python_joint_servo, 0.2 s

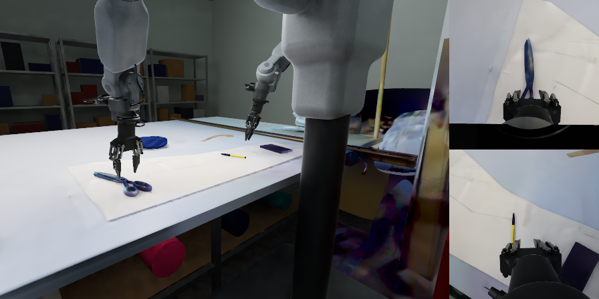R joints 44 56 -109 114 143 -14 32, 389 -67 85, 16 22 -96, 41 -90 -14, 41. L joints 129 17 -57 -90 -130 34 -25, 390 494 45, 15 4 -99, 29 -96 1, 59. Camera -350 724 297, 73 -64 -24, -66 -75 0
right.servo_j([0.762, 0.986, -1.897, 1.992, 2.490, -0.239, 0.566])
right.gripper.move(0.041)
left.servo_j([2.251, 0.293, -0.997, -1.577, -2.264, 0.592, -0.437])
left.gripper.move(0.059)

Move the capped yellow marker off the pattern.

right.servo_j([0.640, 1.229, -1.790, 1.829, 2.653, -0.212, 0.731])
right.gripper.move(0.040)
left.servo_j([2.288, 0.324, -0.998, -1.544, -2.287, 0.580, -0.429])
left.gripper.move(0.058)
